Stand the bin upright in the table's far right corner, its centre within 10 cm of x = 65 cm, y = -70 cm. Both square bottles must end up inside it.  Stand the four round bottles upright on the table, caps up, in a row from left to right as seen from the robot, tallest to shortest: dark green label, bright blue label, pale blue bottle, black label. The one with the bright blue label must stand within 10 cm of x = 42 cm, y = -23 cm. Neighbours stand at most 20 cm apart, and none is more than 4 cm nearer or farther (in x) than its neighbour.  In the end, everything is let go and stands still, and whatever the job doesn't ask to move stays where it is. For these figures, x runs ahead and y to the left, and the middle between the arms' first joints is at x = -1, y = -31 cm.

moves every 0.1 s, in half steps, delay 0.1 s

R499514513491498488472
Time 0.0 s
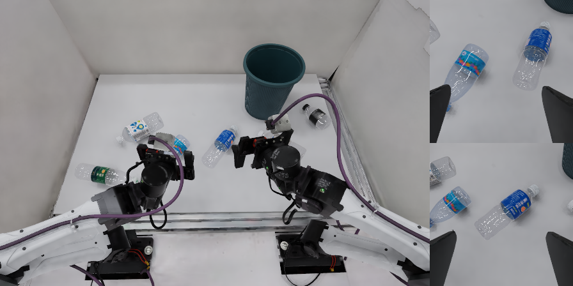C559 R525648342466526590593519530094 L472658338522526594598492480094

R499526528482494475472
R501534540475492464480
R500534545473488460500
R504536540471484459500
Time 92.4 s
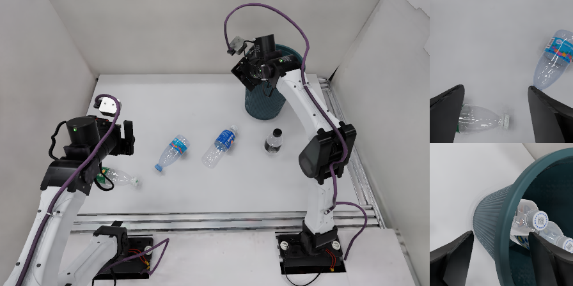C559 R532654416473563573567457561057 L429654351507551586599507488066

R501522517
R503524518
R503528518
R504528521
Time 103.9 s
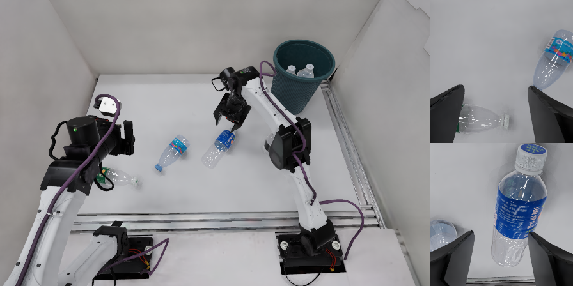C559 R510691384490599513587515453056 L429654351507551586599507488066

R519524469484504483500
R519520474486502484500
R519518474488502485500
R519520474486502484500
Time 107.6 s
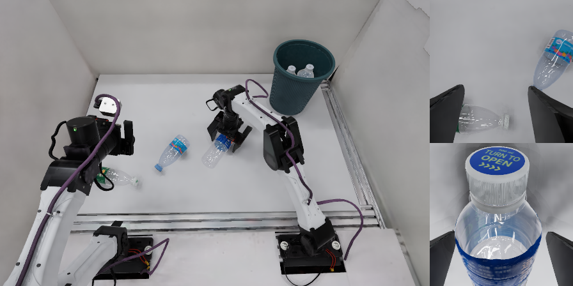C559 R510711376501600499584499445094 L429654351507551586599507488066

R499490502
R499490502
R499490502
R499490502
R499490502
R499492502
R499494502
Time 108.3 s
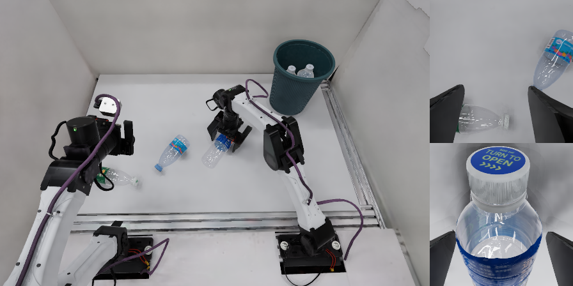C559 R510711376501600500583499445094 L429654351507551586599507488066

hold
hold
hold
hold
R500500500500500500460
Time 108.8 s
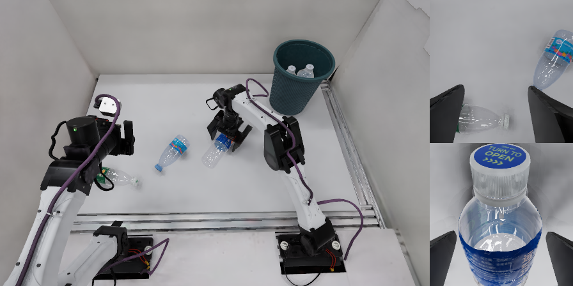C559 R510710376500600500583500445094 L429654351507551586599507488066

R499500502500500500460
R499472502502500501460
R499442502503498499460
R496418514517494496460
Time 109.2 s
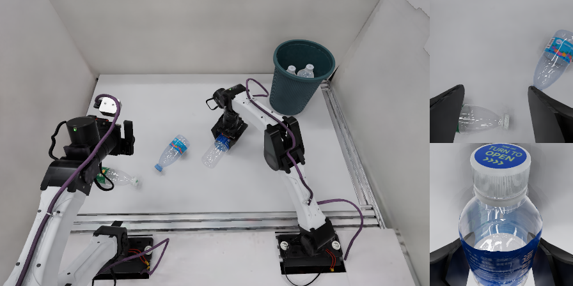C559 R510708377500600501583501445054 L429654351507551586599507488066

R496404518530488490460
R502420515537484485460
R503430518542482481490
R504442528548482480490
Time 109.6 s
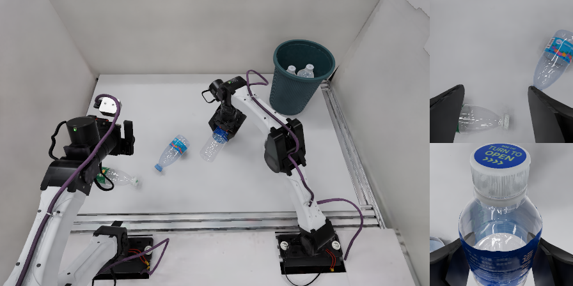C559 R508695378503599516586506450054 L429654351507551586599507488066

R502452543550482479490
R498462553552484480490
R495462558553484479490
R493460561556484478490
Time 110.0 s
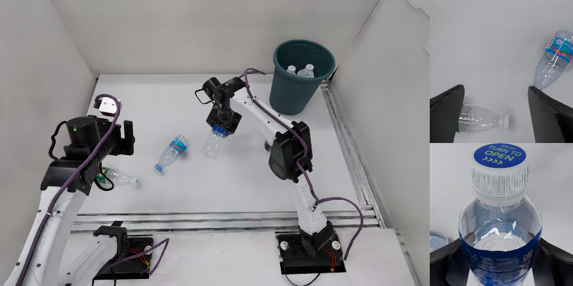C559 R507689381508593535590508458054 L429654351507551586599507488066

R488454565558484479490
R485450566559484477490
R481448568559484477490
R479450565559486477490
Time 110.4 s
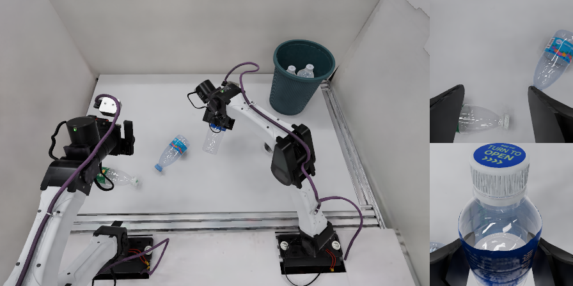C559 R504684387513580558595507469054 L429654351507551586599507488066

R477450561559486477490
R475450553560488478490
R473446547562488479490
R473444533565490482490
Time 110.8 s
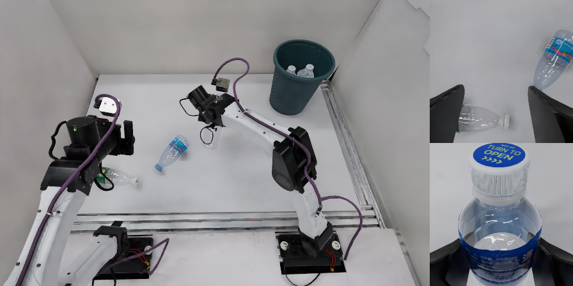C559 R501682391515564576598502479054 L429654351507551586599507488066

R472442523566490484490
R473442509566492489490
R471440501564492495490
R472442492561492500490
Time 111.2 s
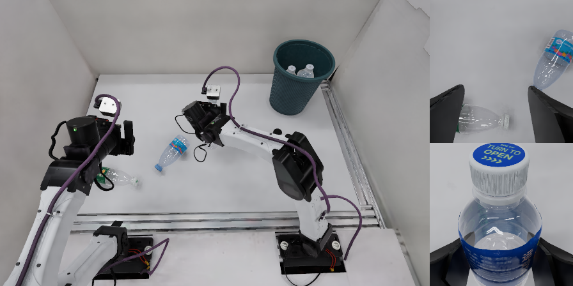C559 R498681389513546588599497488054 L429654351507551586599507488066

R473444483559492503490
R471446475557492507490
R471448468554490508490
R474452463552490511490
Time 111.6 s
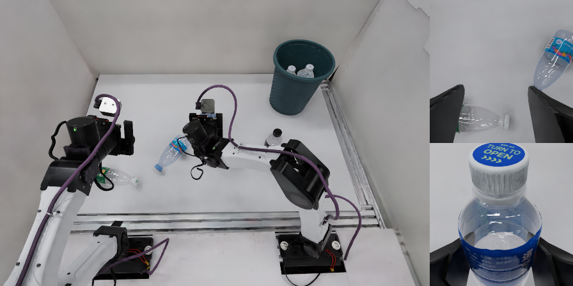C559 R494680382506525597600495495054 L429654351507551586599507488066

R479456459549490512490
R486454477538496514490
R490470489529498513490
R496490500522502514490
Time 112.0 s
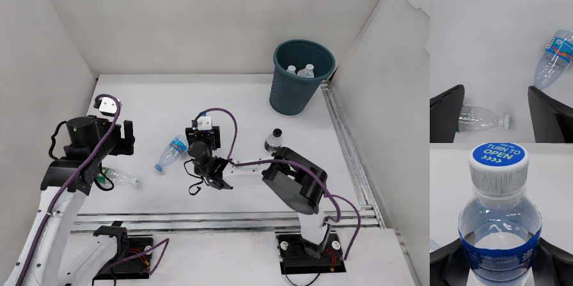C559 R491678375498508600600497502054 L429654351507551586599507488066

R499518497516500508490
R499536497511500502490
R496544500506500499490
R494540501
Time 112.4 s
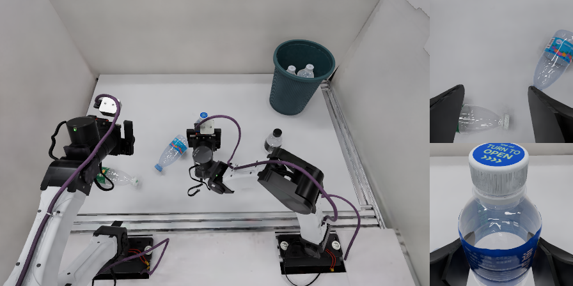C559 R491677374498500600600502502054 L429654351507551586599507488066

R495536504
R498540503
R498544503
R499546502
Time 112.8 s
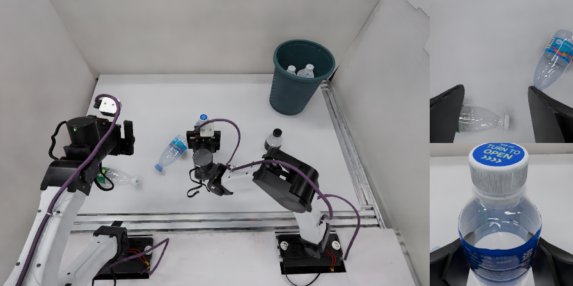C559 R491680374499499600600503501054 L429654351507551586599507488066

R499540502
R499532502
R498526503
R496526502
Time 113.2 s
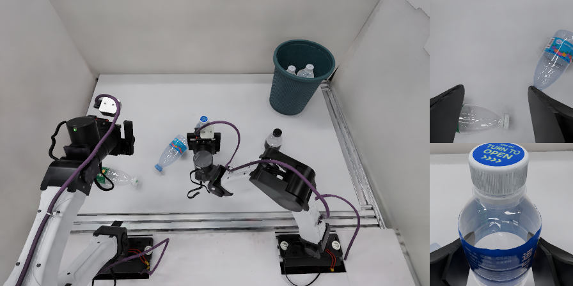C559 R491681374499499600600503501054 L429654351507551586599507488066

R496526502
R496528502
R496524502
R499514502
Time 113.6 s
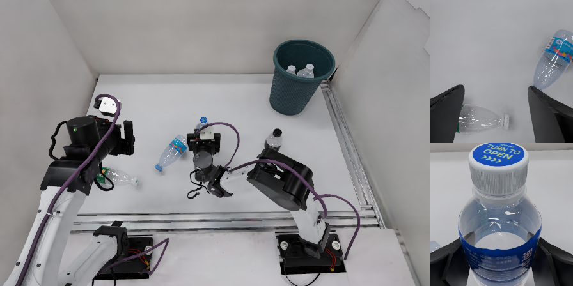C559 R491683374499499600600502501054 L429654351507551586599507488066

R499510502
R499510502
R499510502
R499510502
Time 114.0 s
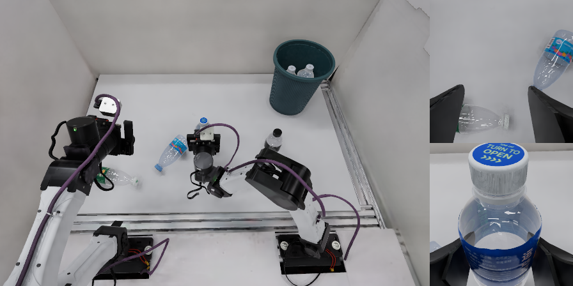C559 R490683375499498600600503501054 L429654351507551586599507488066

R500510500
R500510500
R500510500
R500508500
R500508500
R500508500
R500508500
R500508500
R500508500
R500508500
R500504500499500497540 L500500500500500500528
R499500502500500500540 L500498500500500500528
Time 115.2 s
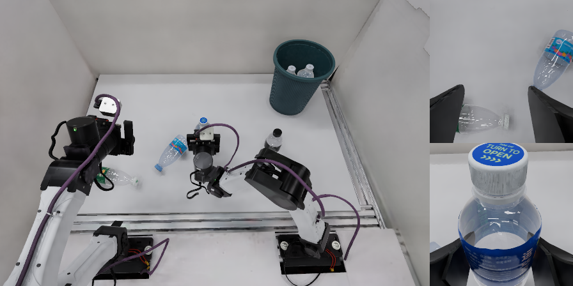C559 R490683375499498600600503501056 L429654351507551586599507488074

R500500500500500500537 L500500500500500500520
R497478501505500508500
R496458502509500515500
R494456501510500518500
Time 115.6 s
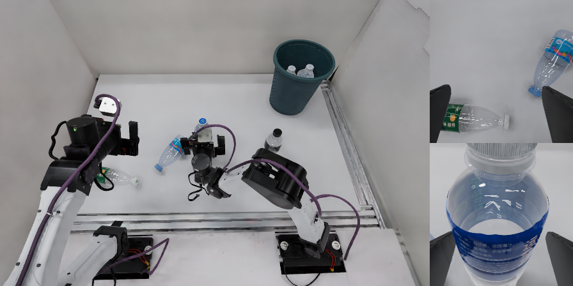C559 R491689374499502600600495501093 L429654351507551586599507488094

R495444481510500518500
R495432459510498518500
R495424440508498517500
R499408429510500518500
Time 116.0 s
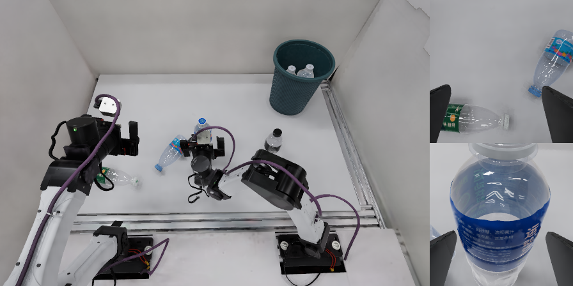C559 R490690371498503600600494503093 L429654351507551586599507488094

R505398430511504521500
R513402433509506520500
R525414447505508515500 L517520515501508498500
R533422462504508512500 L533540530502516497500
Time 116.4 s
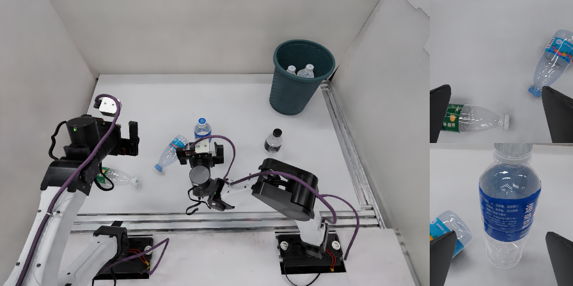C559 R488681359495501600600497505093 L429654351507551586599507488094

R540424473503508511500 L549558542503524495500
R544426478503508511500 L559564548506530494500
R545430476501506510500 L565560552509532494500
R546432474501504510500 L566554553511532493500
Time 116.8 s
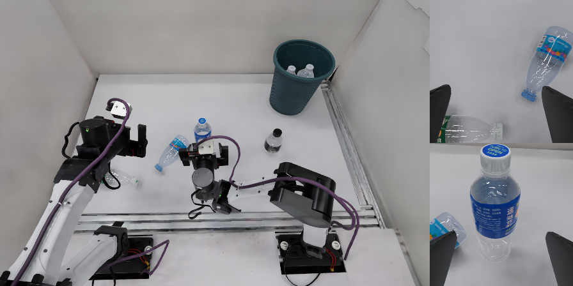C559 R493674356497501600600496503093 L434665355515553583598505479094

R565434479498504508500 L568544549516532493500
R580436484496504507500 L568542549519534493500
R592436488494506506500 L569548545517534492500
R567450494498504508500 L550526533516526493500
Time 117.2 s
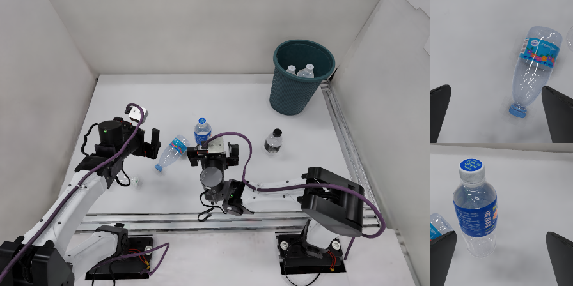C559 R501667353498503600600495502093 L443676361528552581594502466094

R569460503496504507500 L550524529516524493500
R574470506493504503500 L551522527519526493500
R589466508492504502500 L559540527516528493500
R570460505496504507500 L545536518510524495500
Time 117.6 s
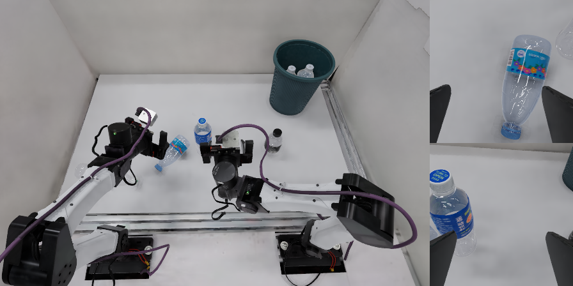C559 R511662353500507600600493500093 L449682365537548579590501457094

R568458504496504507500 L543524515513522494500
R568466504493502503500 L541510514516522493500
R582464508492504502500 L547518512516524493500
R567464506496504507500 L539518505509520496500
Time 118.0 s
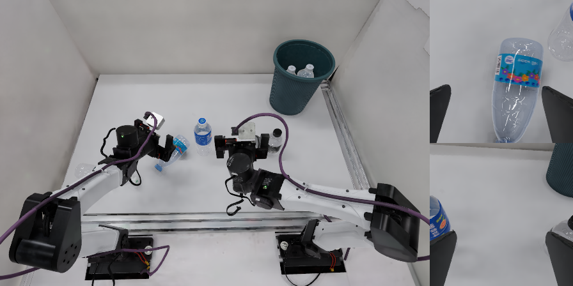C559 R522658354503511599600492498093 L455688367545545577586500449094

R566460500498502508500 L533516504509518496500
R564462499497502505500 L528510503509516496500
R579454502494504506500 L529518502509516496500
R563456501499504509500 L525520497507514497500
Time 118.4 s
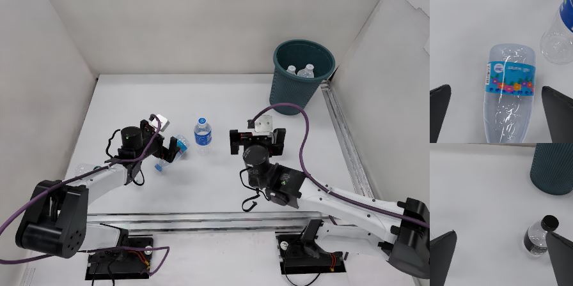C559 R533654355506515599599490495093 L458691368550543575583500444094

R561450496499502509500 L519510495506510499500
R561450493499502509500 L514498497507508497500
R578444492498504508500 L511494497506506499500
R558444494503504511500 L509498496504506498500
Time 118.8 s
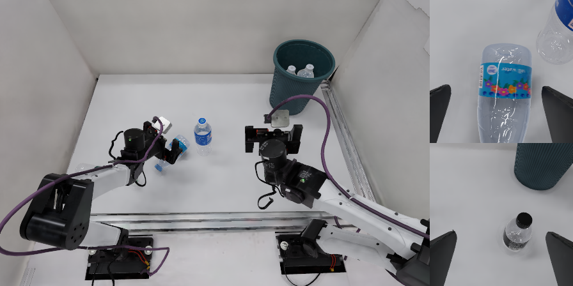C559 R546651354510521597599488492093 L460693369553541574582500442094

R558446486504502509500 L508502495503506499500
R560452483500500507500 L506502494
R576448479499504506500 L503504495
R560446483503504507500 L502502497
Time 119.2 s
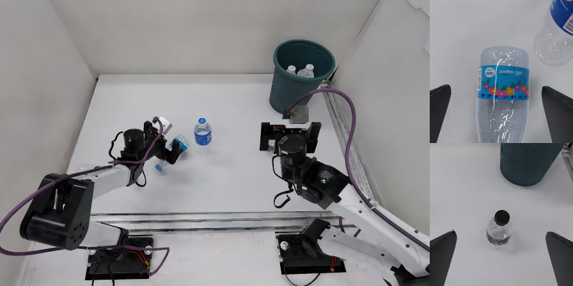C559 R557647352514524596599489489093 L461693368554540574580501440094

R554446477503502507500
R556454474501500503500
R574450468499504502500
R555454475
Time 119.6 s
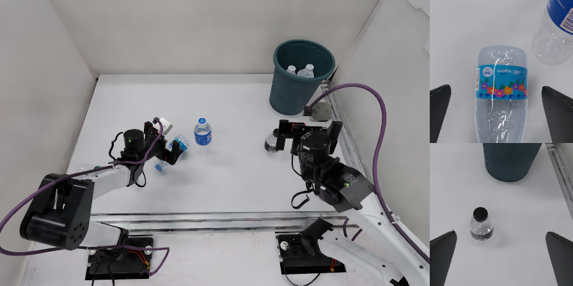C559 R565644349516527595598489486093 L461693368555540573580501440094

R550448468505502503500
R549450462503500502500
R559450461502504501500
R550452468503504502500
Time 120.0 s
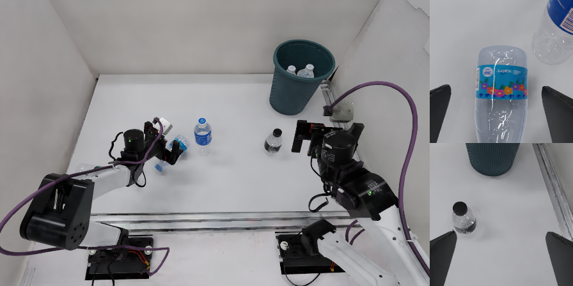C559 R575640344520530593598489482093 L461693368555540573580501440094

R534454467506500501500
R525460471506498501500
R525458471509500501500
R523454474512502500500
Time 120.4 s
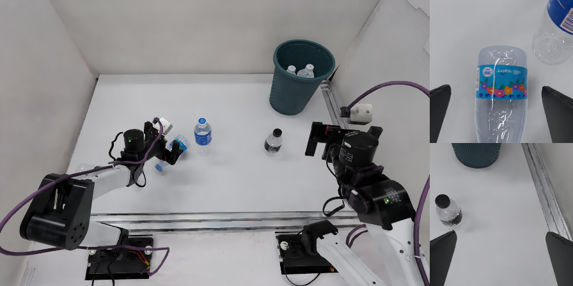C559 R583637338524535591597488479093 L461693368555540573580501440094

R518456478512500500500
R515458483512500500500
R516458486513500501500
R513456487516500501500
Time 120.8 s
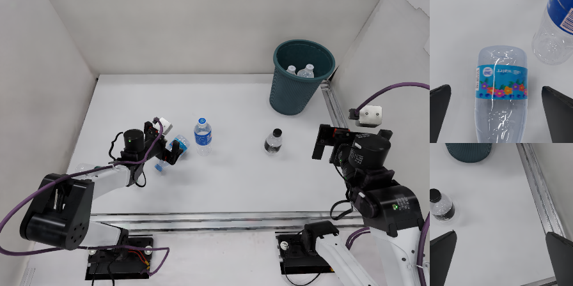C559 R585637335526537589596487477093 L461693368555540573580501440094

R513454487516500501500
R512452488516500501500
R507452493517500499500
R502456497517498499500
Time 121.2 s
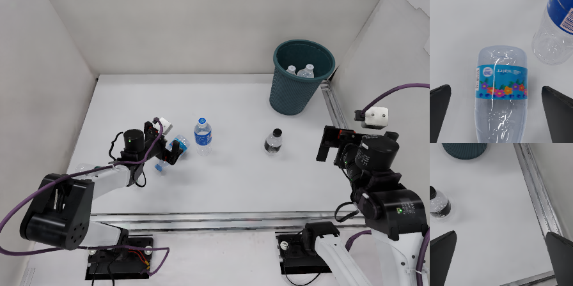C559 R588636333527538588596487476093 L461693368555540573580501440094

R500460500517496499500
R502460501519498500500
R499458502519498500500
R501458503519500500500
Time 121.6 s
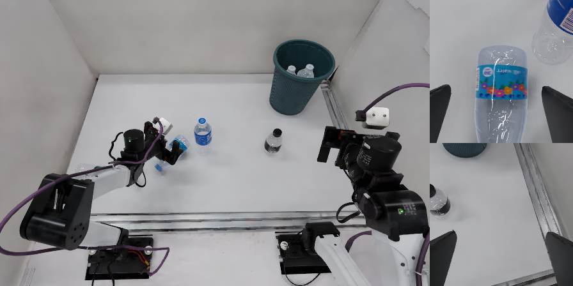C559 R587636333526539588596487477093 L461693368555540573580501440094

R501460503519500500500
R501466506516500501500
R501476506512500500500
R500486507507500500500
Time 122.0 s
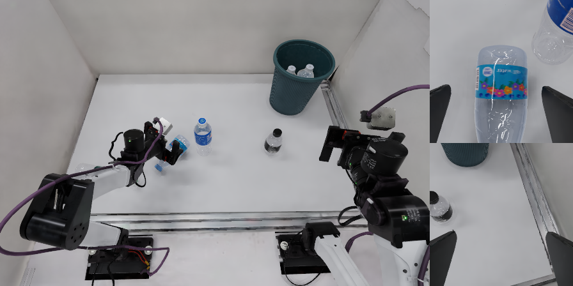C559 R587632332526533591596488477093 L461693368555540573580501440094

R500494504
hold
hold
R501504498
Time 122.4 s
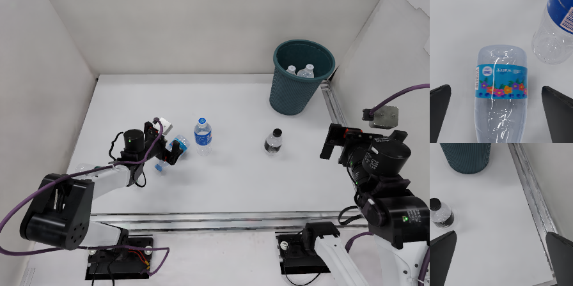C559 R587630333526530592597489476093 L461693368555540573580501440094

R501504498
R501504498
R501504498
R503504499
R503504499
R501504498
R500504500
R501504498
R501504498
R501504498
R500504500
R500504500 L510522504
R500504500 L515538507501502498500
R500504500 L516542508
L510536506
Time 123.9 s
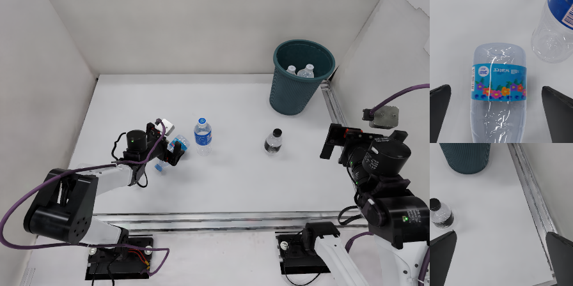C559 R587630333526530592596489476093 L462697368555542572579500439094

L506522506508500495500
R500504500 L505518508509500496500
L504518505508500495500
R500504500 L503510502507500497500
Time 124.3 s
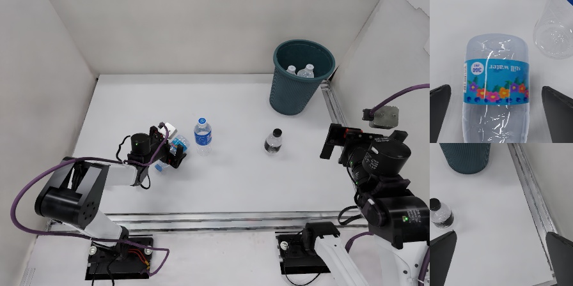C559 R587630333526530592596489476093 L463704369555543572579500439094

L503506502507500497500
L503506502505500496500
L502514501
L501518498
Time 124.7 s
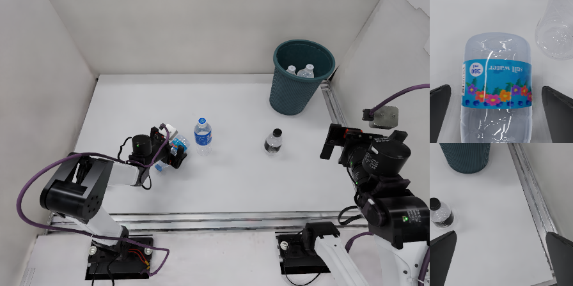C559 R587630333526531592596488476093 L464705370555542572579501439094

L502514497
L502506497
hold
hold
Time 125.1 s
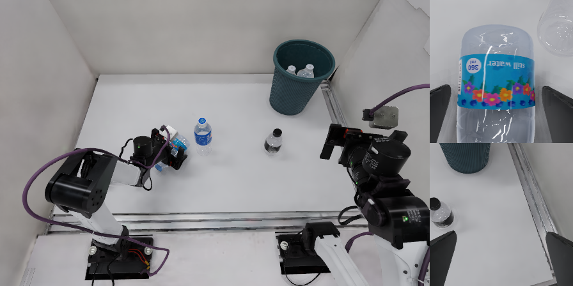C559 R587630333526531592596488476093 L464707370556541572579501439094

L502500497
L500502496
hold
hold
